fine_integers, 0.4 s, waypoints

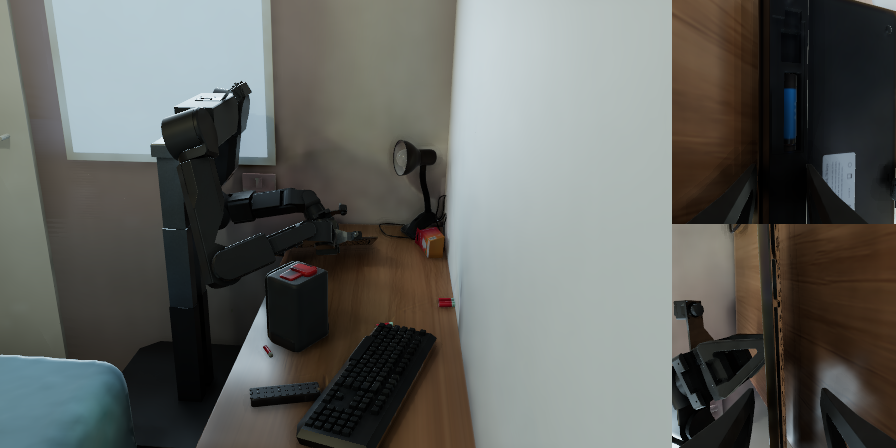R 356 12 62, 6 86 -50, 8 -51 -86, 44. L 351 111 28, 56 -59 -58, 15 -62 77, 32. Camera 562 -1829 799, -10 93 -34, 99 10 0
35597,1241,6194,-20986,-527,-1147,4363,35109,11102,2837,22055,4940,6031,3235

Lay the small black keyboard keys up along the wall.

35741,1967,6311,-20978,-769,-1262,4483,35108,11116,2836,22057,4936,6032,0
